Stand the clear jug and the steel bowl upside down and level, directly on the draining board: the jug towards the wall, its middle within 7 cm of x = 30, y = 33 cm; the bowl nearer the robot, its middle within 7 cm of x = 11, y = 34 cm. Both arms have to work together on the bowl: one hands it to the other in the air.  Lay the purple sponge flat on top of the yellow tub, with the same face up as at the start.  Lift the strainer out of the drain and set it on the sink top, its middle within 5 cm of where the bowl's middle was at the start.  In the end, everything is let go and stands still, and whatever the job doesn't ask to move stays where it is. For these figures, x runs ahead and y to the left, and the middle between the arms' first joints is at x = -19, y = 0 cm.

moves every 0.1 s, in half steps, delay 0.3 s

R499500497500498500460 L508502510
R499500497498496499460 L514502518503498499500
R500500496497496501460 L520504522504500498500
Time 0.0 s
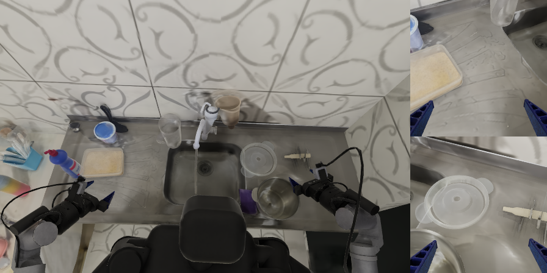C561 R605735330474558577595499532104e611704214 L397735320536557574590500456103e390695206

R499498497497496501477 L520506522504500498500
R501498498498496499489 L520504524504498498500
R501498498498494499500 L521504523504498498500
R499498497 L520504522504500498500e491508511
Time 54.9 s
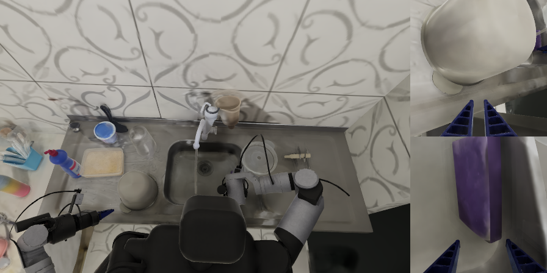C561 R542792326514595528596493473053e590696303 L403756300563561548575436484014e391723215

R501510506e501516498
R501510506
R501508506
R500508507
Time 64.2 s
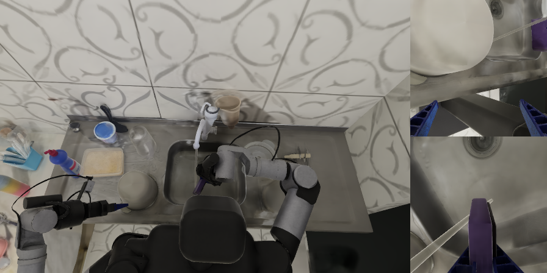C561 R500757331476596516582529451016e582692308 L417738300560573533579438495094e382703218

R473484490498502511500 L512486500496502502500
R471486489496502510500e493512503 L512486500494500501500
R474486489497502508500e492514505 L512484500
R484492495 L507490500
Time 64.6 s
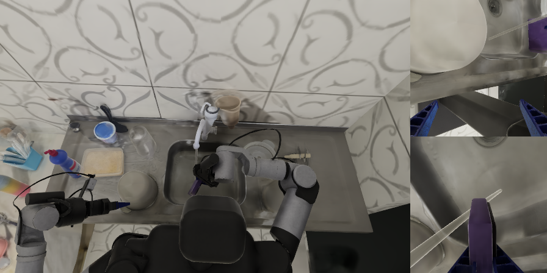C561 R495754329471594515579533449016e581693309 L419736301559575531579439496094e380701220

R484492495499500506500 L507492500496502502500
R478488491497502508500 L510488499
R474484489496504510500 L512486500496500502500
R474486489496502510500 L513486498494500501500
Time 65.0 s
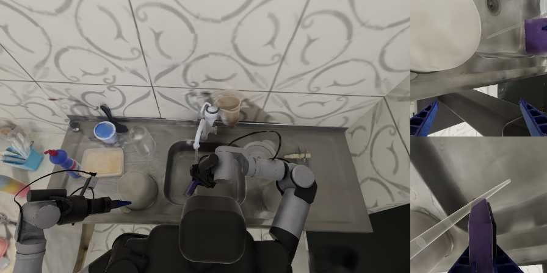C561 R491752327466593514577536447016e580694309 L421733301559576529579439498094e379698222

R474486489497502508500 L513486498
R472486488497502508500 L512486500496500500500
R471484489498502511500 L512486500494500501500
R473484490498502511500 L512484500
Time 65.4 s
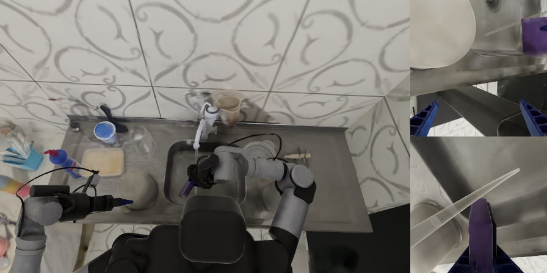C561 R486749325461591513573539444016e579695310 L423730301558577526580440499094e378696224

R485492493 L507490500
R484492492500500504500 L507492500497502501500e497482508
R478488491497502508500 L510488499494502501500e495478511
R473484490496502510500 L509486501
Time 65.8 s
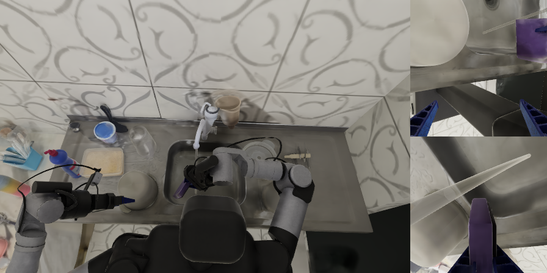C561 R482746323456589512570542442016e578696310 L426728301557578524580441501094e377693227

R473484490497502508500 L509484501496500502500
R474486489497502508500 L511484502494500501500
R473484490499502509500 L511484502
R473484490498502511500 L509486501494500501500
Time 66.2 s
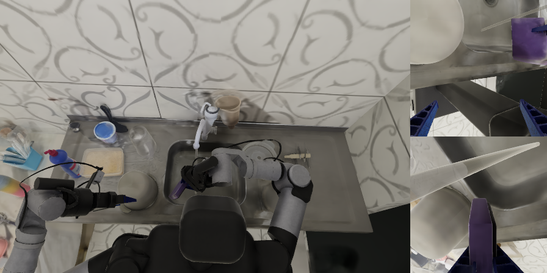C561 R477744322452587511567544440016e577696311 L428725301557579522581442502094e376690229

R474486489496502510500 L509486501
R485492493 L506490501
R484490492500502504500 L506490501497500501500
R478486491499502509500 L509486501
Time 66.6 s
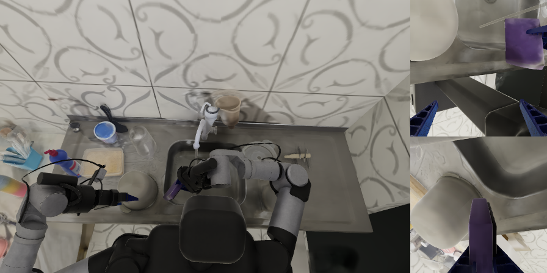C561 R472741320447584510563547438016e576697311 L430723301556581518582443503094e375687232

R472484488498502511500e489516503 L511484502496500500500
R476486490497502508500e486518503 L511484502494500501500
R474486489497502508500 L511484502
R473484490496502510500 L512484500497500501500
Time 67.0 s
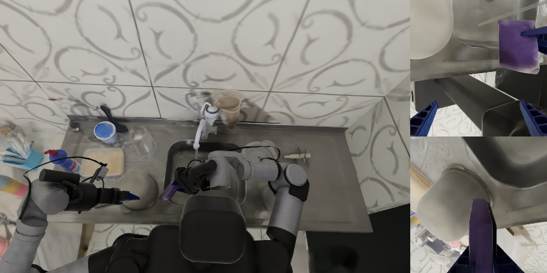C561 R468739318443582510559549436017e574698311 L432720301556581516582443504094e375685235

R474486489496502510500 L510484499494500501500
R476486490497504508500 L509486501
R484490492 L506490501
R485490493501500506500 L506490501497500501500e502484504
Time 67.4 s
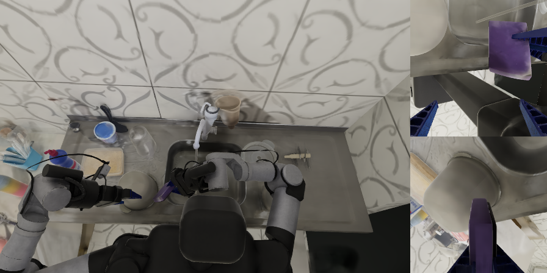C561 R463736316438578509555551434017e572700312 L434717301555583514583444506094e374683238

R483488494500500507500 L508488503e502482508
R480490490497500508500 L508490503497498501500
R484490492499502506500 L506490501
R485490493499502506500 L506490501497500501500
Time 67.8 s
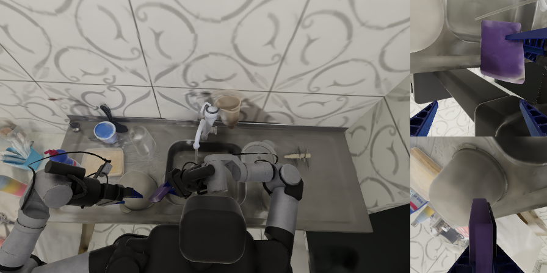C561 R460734315435576509552552432017e571701312 L435715301554583511583445507094e374680241

R485490493 L506490501
R487492494500500504500 L504492500
R489492495 L504492500498500499500
R489494495498502503500 L504492500
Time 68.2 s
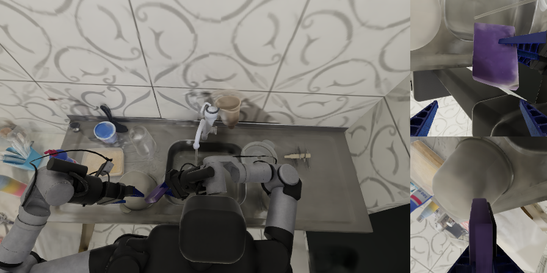C561 R457733314432573509549553431017e569702313 L437714301553584510584446508094e374678243

R489494495 L503494502
R490494496500500504500 L503494502497500501500
R492494497 L504494500
R493496496 L503494499
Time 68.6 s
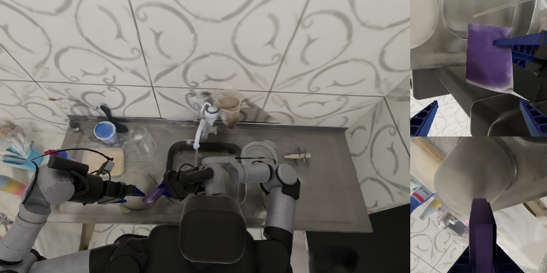C561 R455731313431572509547553429017e568702313 L438713301554584509584446508094e374677244

R493494496501500503500 L503494499
R492494497 L502494501
R492496497501500503500 L503494502
R492496497 L503494502
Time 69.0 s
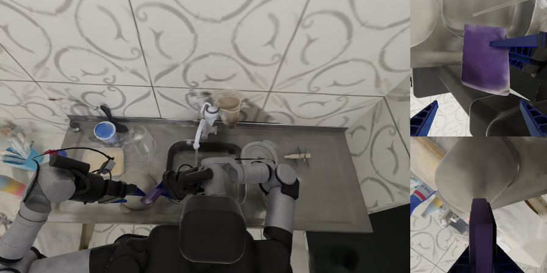C561 R453731312430571509546554429017e568703313 L438712301553584508584446509094e374677245

R493496496498500503500 L504494500498500499500
R493496496 L503494499
R493496496 L502496501
R492494497501502503500 L502494501
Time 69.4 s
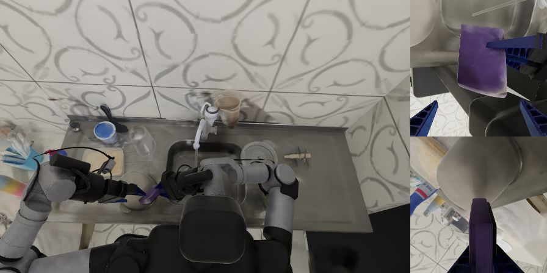C561 R452730312429570509544555429017e567703313 L439711301553584508584446509094e374676246

R493494500 L503494502499500502500
R495496497 L502496501
hold
hold
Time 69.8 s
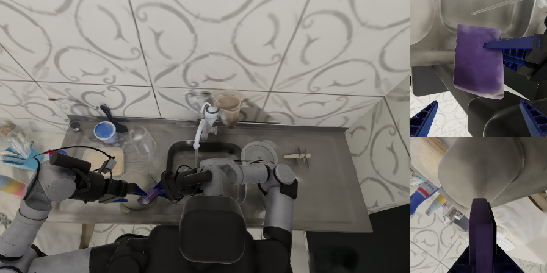C561 R451729312428569509543555428017e566703313 L439710301553584507584447509094e374676247

hold
L506508501
L512520503502500497500
L513528501
L513528501499502497500
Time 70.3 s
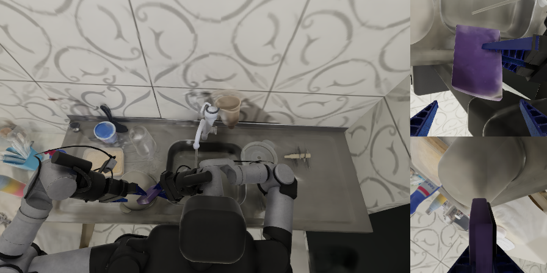C561 R451729311428568509543555428017e566703313 L440710301553585507584447509094e374676248

L509520501
L509522501499502497500
L512524503
L513528501501502498500
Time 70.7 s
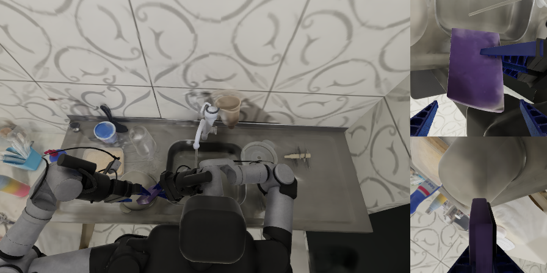C561 R450729311428568509543555428017e566703313 L442715302555584507583445508094e374676247

L513528501502504497500
L510522499
L508518498
L510518499
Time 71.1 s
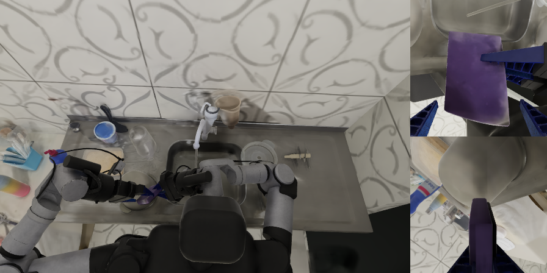C561 R450729311428568509543555428017e566703313 L445719303556582507582443506094e374676246

L507514500500500500460
L503506499499500502460
L501502498499500502474
L501502498500500500492
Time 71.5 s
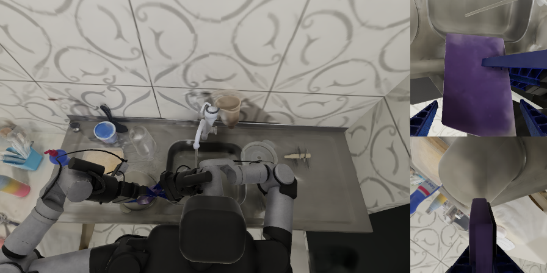C561 R450729311428568509543555428017e566703313 L447723303557582507582443506087e374677246

L501500498500500500495
L501500498500500500495
L501500498500500500495
R500500500500500500540 L501500498498500499505
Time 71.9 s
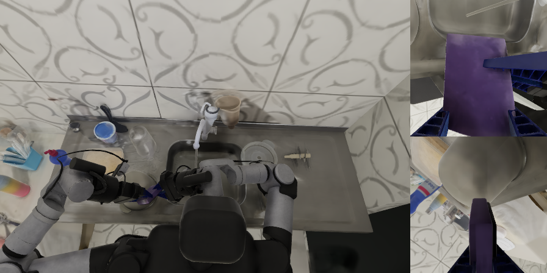C561 R450729311428568509543555428017e566703313 L447723303556582507582443506059e374677246

R500500500500500500540
R500500500500500500540
R500500500500500500540
R500500500500500500529
R500500500500500500514
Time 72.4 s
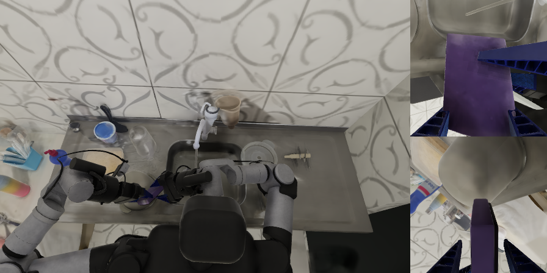C561 R450729311428568509543555428055e566703313 L447723303557582507582443506059e374677246

hold
hold
hold
hold
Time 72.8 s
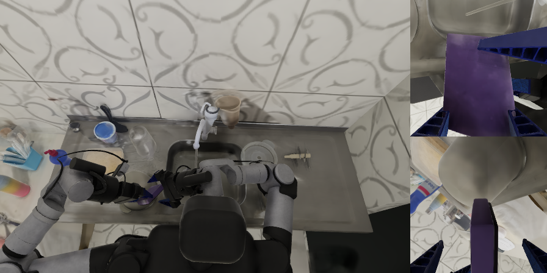C561 R450729311428568509543555428090e566703313 L447723303557582507582443506059e374677246

R510492499 L491498499500498500500
R518484497 L480494497500494500500
R522480499 L476490497502492501500
R520482498 L478490498503492499500
R520482498 L481490500501492498500
R519484500 L484492499500492500500
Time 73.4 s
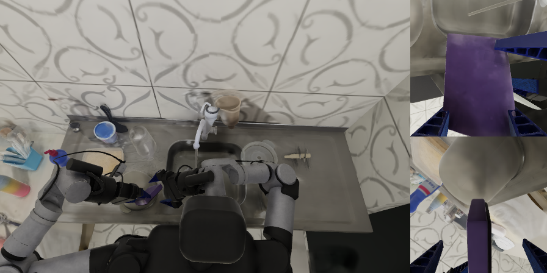C561 R452727311428568509543555428090e568702313 L444723302556582508582443508059e374677244

R516486501 L487492499500494500500
R514488500 L487494499500494500500
R513488498 L486494500
R512490500 L487494499502494501500
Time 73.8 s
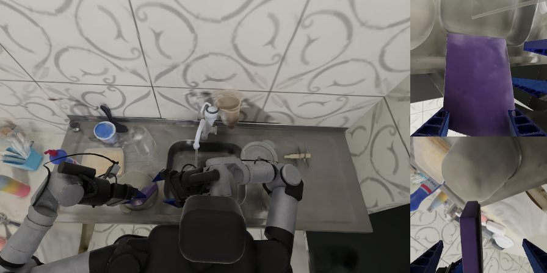C561 R456724310428568509543555428090e571700312 L441721302556582511581443512059e374679241

R512490500 L488494500
R510492499 L489496498500496500500
R510492499 L490496501
R510494499 L491496499501496498500
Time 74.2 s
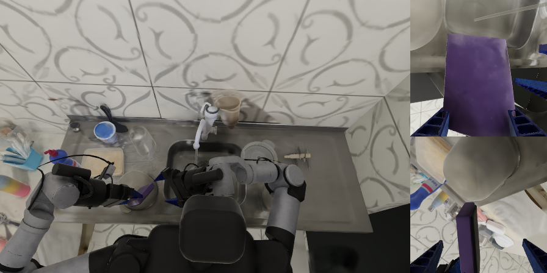C561 R458721310427568509543555428090e573699312 L438720301555582513581443515059e375680239

R509494501 L493496500
R507494500 L494496499502498501500
R507494500 L494496499
R507494500 L494498499500496500500
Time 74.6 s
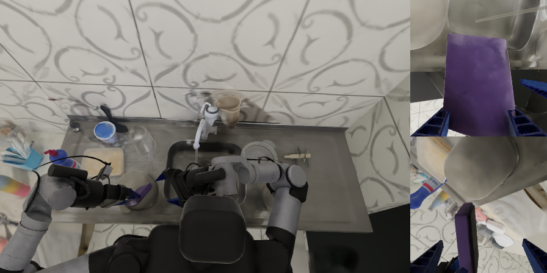C561 R460720310427568509543555428090e574698312 L436720301556582514580443517058e375680237

R507496500 L493498500
R507496500 L493496500
R507496500 L494496501
R507496500 L494496501502496501500
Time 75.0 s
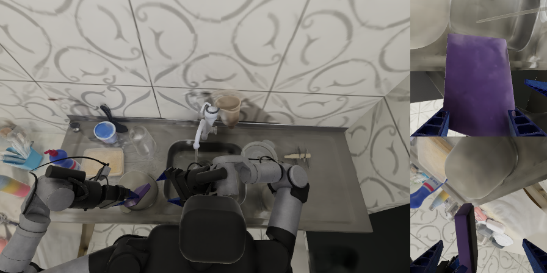C561 R461719310427568509543555428090e575698311 L435719301555582515580443518058e375681236

R507496500 L494496499
R507496500 L494498499
R506496501 L494500499
R507496500 L493498500500498500500
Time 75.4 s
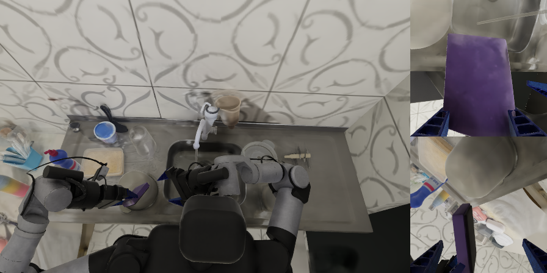C561 R462718310427568509543555428090e576697311 L434718301555582516580443519058e375681236

R504496500 L494498501
hold
hold
hold
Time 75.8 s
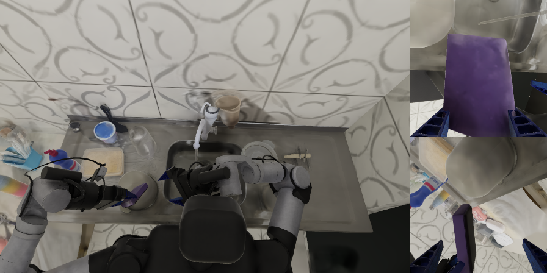C561 R463717309427568509543555428090e576697311 L433718301555582516580443519058e375681235

hold
L497502508503498499500e501502498
L489508533510496499500e500504500
L478516566519492500500e499504506
L463526594525490501500e496506510
L446536610531490507500e495506516
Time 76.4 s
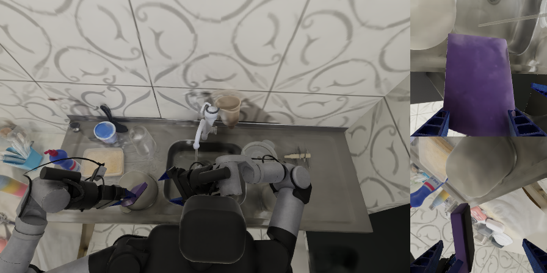C561 R463717309428568509543555428090e576697311 L432719303554582518580443519058e375682235

L427546622535488512500e495508516
L410556623538488519500e495510516
L393564615538490526500e495510516
L385568603536494534500e495510516
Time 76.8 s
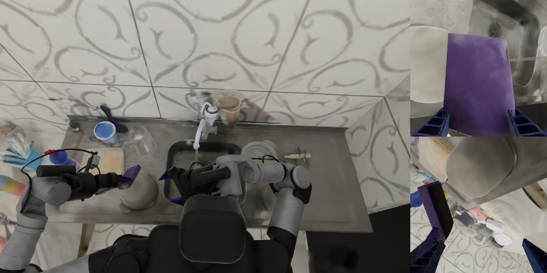C561 R463717309428568509543555429090e576697311 L422725323549578539581443513058e375683237

L381568586532498539500e495508516
L387566569529502541500e496508514
L394560550525504544500e497508512
L411552534520506540500e498508511
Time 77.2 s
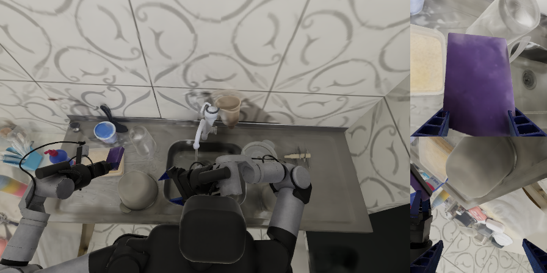C561 R463717309428568509543555428090e576697311 L399737347529572563592460503058e374685239

L431542523514508535500e496506510
L451530514509508527500e497504508
L473518509507506516500e500502504
L491508504503502507500e499500502
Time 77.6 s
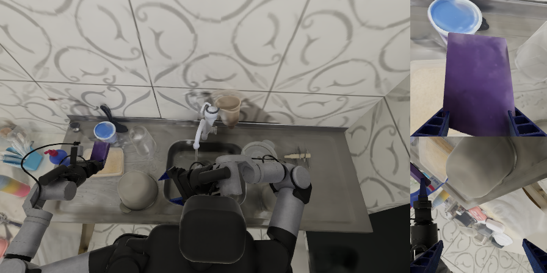C561 R463717309428568509543555428090e576697311 L378749357511566574599489495058e373686241

hold
hold
L503498502
L503498502
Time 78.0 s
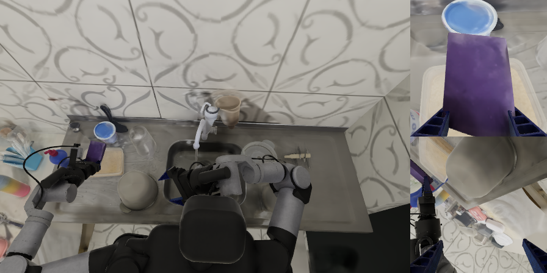C561 R463717309428568509543555428090e576697311 L373752358506564576600500492058e373687242

L503498502
hold
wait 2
R504510505496506500460
R511522509492510497460
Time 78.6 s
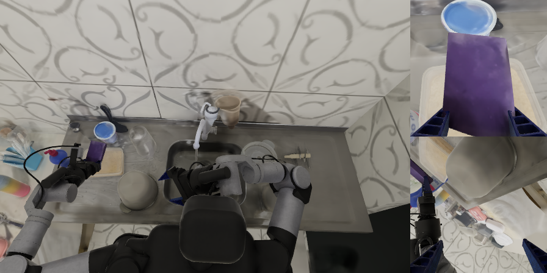C561 R463717309428568509543555428090e577697311 L373752358506564576600500492058e373687242

R514530508492512497460
R512528507492512497467
R510526506492512497479
R510526506492512497492
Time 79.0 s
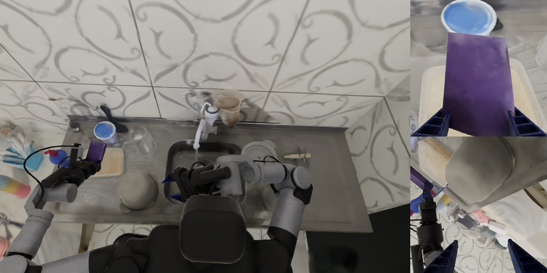C561 R464719311429569511540553425051e578698310 L373752358506564576600500492058e373687242

R512528507492512497500
R512530507490512496500
R512530507490512496500
R512526507492512497500
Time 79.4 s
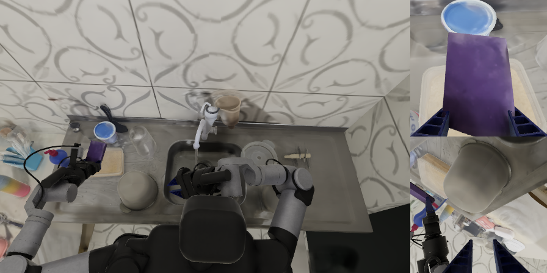C561 R467724313431571513533548419025e580699309 L373752358506564576600500492058e373687242

R512526507492512497500
R513528506492512497500
R513530506492512497500
R512530507492512497500
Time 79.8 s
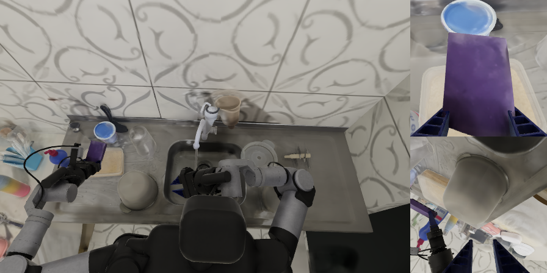C561 R469729315433573515526542413025e581701308 L373752358506564576600500492058e373687242

R510528506490512496500
R511526505490512496500
R512526507492512497500e501524494
R513528510492514497500e501526494
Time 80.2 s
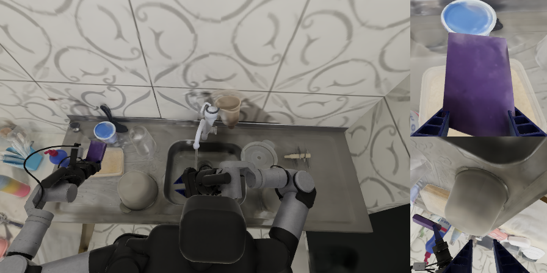C561 R471734317436575517519537409025e582704307 L373752358506564576600500492058e373687242

R508526505491512499500
R510526504491510499500
R511528505492512497500
R511528509492514497500
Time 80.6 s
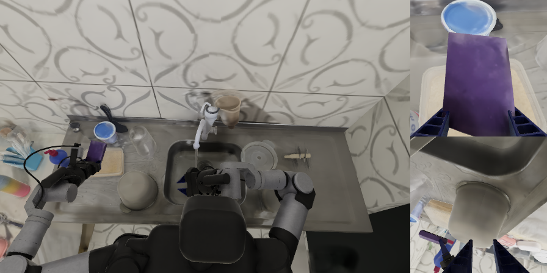C561 R474739320439577519510531406025e583707306 L373752358506564576600500492058e373687242

R510528506490512496500
R512528507490512496500
R511526509492512497500
R510528506492512497500
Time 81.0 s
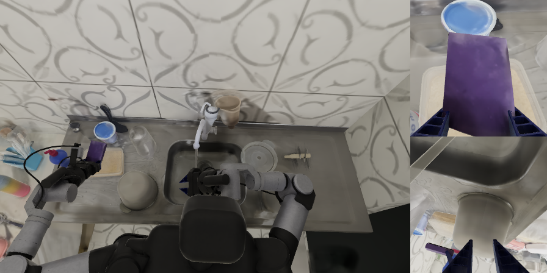C561 R476745321442579520502526403025e584709305 L373752358506564576600500492058e373687242

R512528507491514499500
R512528507489514498500
R512528507490512496500
R511526509492512497500
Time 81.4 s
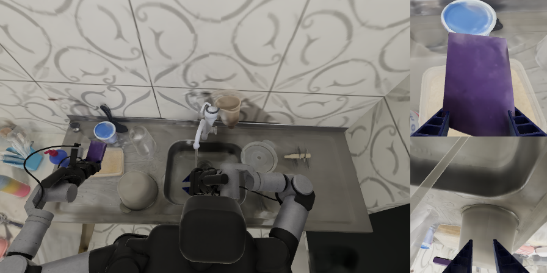C561 R478749324446581521494521402025e584711305 L373752358506564576600500492058e373687242

R509528508492512497500
R510528506492512497500
R510528506489512498500e494524494
R510528506489514498500e494524494
